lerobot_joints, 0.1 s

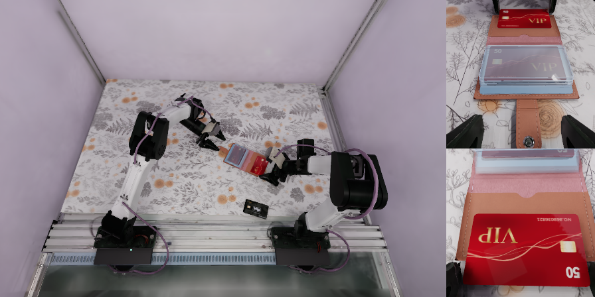R joints -4 94 30 -6 -43 -61, 275 -210 15, 30 66 -69, 91 -42 -2, 92. L joints -23 150 119 -66 64 97, 376 -17 34, -39 -81 -44, -90 43 1, 58. Camera -110 4 850, 49 -4 -87, 0 -100 4
{"right_j1.pos": -3.6, "right_j2.pos": 94.4, "right_j3.pos": 30.3, "right_j4.pos": -6.4, "right_j5.pos": -43.2, "right_j6.pos": -61.4, "right_grip.pos": 99, "left_j1.pos": -23.2, "left_j2.pos": 150.3, "left_j3.pos": 118.7, "left_j4.pos": -65.6, "left_j5.pos": 63.7, "left_j6.pos": 97.5, "left_grip.pos": 62}

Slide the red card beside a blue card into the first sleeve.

{"right_j1.pos": -3.6, "right_j2.pos": 94.4, "right_j3.pos": 30.3, "right_j4.pos": -6.4, "right_j5.pos": -43.4, "right_j6.pos": -61.4, "right_grip.pos": 100, "left_j1.pos": -23.2, "left_j2.pos": 150.3, "left_j3.pos": 118.7, "left_j4.pos": -65.6, "left_j5.pos": 63.7, "left_j6.pos": 97.5, "left_grip.pos": 62}
